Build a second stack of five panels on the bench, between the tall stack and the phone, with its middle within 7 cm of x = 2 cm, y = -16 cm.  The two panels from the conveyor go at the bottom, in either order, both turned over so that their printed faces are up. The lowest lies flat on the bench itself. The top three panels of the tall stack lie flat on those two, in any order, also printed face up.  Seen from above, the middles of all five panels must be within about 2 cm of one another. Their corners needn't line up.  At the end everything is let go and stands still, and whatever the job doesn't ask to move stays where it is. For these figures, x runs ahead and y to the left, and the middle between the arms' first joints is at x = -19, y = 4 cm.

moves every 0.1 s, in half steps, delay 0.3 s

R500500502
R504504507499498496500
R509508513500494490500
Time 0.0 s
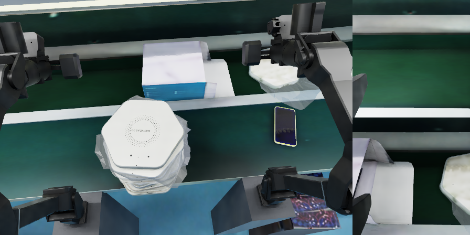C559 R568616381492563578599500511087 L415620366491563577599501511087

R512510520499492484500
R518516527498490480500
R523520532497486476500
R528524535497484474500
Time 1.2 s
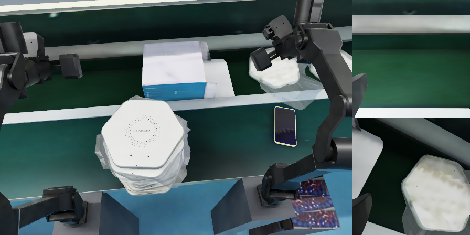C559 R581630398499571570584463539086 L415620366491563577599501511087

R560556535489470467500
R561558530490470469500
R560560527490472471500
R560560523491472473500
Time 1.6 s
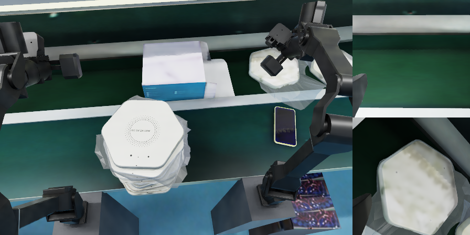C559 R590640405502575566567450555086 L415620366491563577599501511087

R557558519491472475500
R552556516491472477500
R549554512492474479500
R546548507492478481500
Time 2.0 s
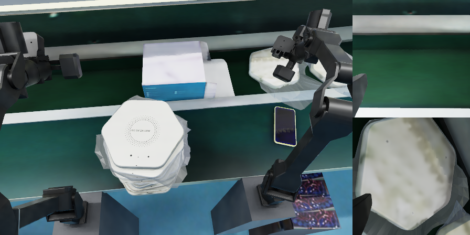C559 R601652410504580560544444571086 L415620366491563577599501511087

R542542506493480483500
R536534505495484487500
R527528503496486491500
R519520502496490493500
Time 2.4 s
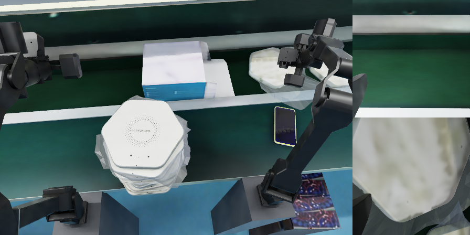C559 R611663412504583556522444580086 L415620366491563577599501511087

R513512502497494495500
R503502504
R500500502
hold
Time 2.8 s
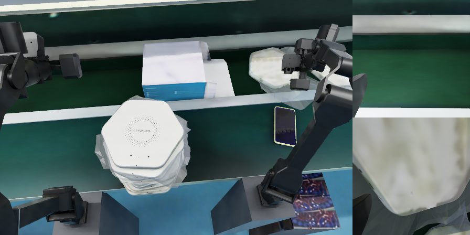C559 R617670412505584553510446584086 L415620366491563577599501511087

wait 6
R504510499
R504522499
R502516500
R504514499
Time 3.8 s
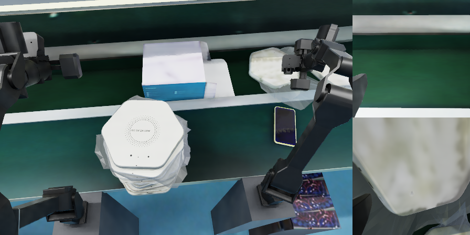C559 R617671413505585553509447584086 L415620366491563577599501511087

R502516500
R502518498
R504516497
R502514500
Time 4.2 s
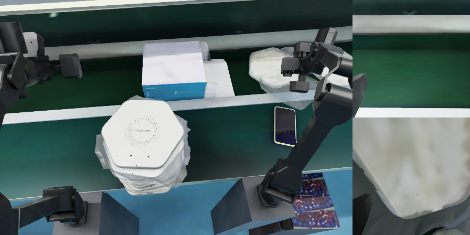C559 R617674413505585553509447584086 L415620366491563577599501511087

R502514500
R504510499
R502510500
R502510500
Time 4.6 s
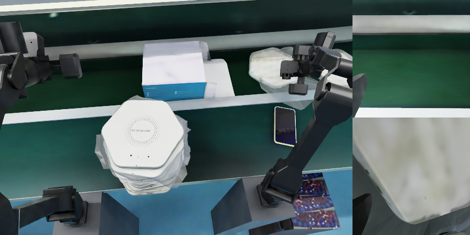C559 R618677412505585553509447584086 L415620366491563577599501511087

R502510500500502500500
R502510500
R502510500
R502510500
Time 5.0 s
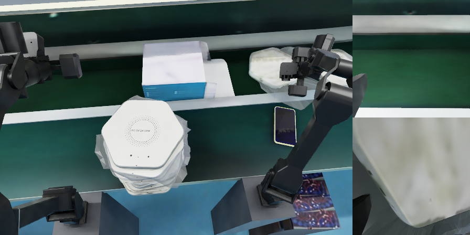C559 R618679412505585553509447584086 L415620366491563577599501511087

R502508500
R502506500
R500508500
R500510500
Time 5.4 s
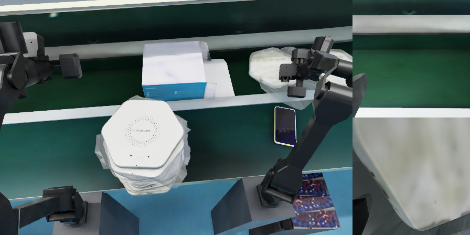C559 R619681412505585553509447584086 L415620366491563577599501511087

R500508500
R500508500
R500510500
R500510500
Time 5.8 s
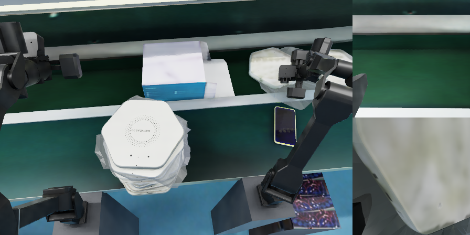C559 R619683412505585553509447584086 L415620366491563577599501511087

R500510498
R500508498
R500508500
R500508500
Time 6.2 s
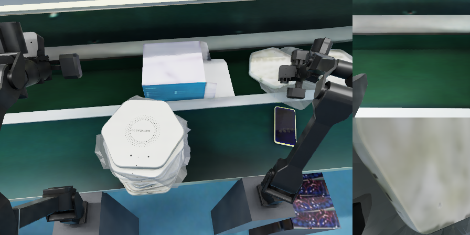C559 R619683412505584554509446584086 L415620366491563577599501511087

R500508500
R500508500
R500508500
R500508500
R500508500
R500508500
R500508500
R500506500
R500508500
R500500500
R500494498
R500494500
hold
R499498506
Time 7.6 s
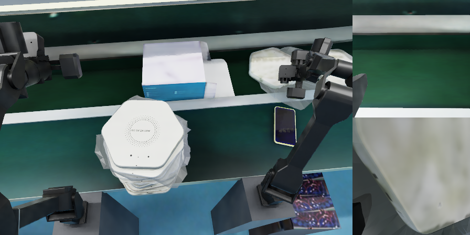C559 R619683412505584553510446584086 L415620366491563577599501511087

R496498511
R496500511
R496500509
R498500509
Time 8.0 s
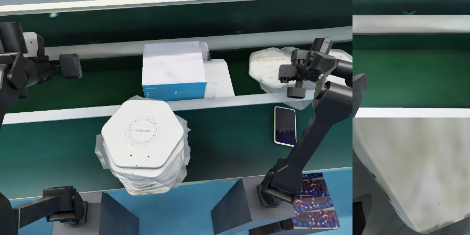C559 R619682413505585553509447584086 L415620366491563577599501511087

R498498511
R497500507
R497498507
R498498509
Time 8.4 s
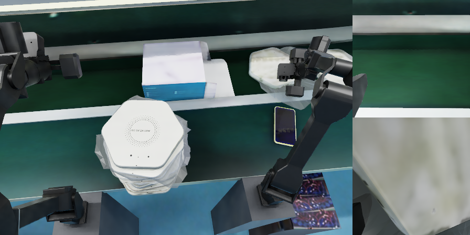C559 R618683414505585553509447584086 L415620366491563577599501511087

R496498511
R498498509
R495498507
R495500505
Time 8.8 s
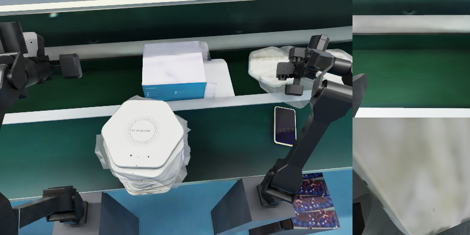C559 R618683416505585553509447584086 L415620366491563577599501511087

R495498505
R493498506
R495498507
R493500506
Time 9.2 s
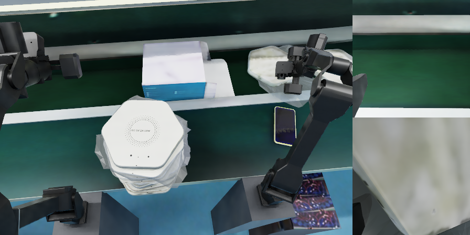C559 R617683417505585553509447584086 L415620366491563577599501511087

R495500505
R496500503
R495500503
R495500503
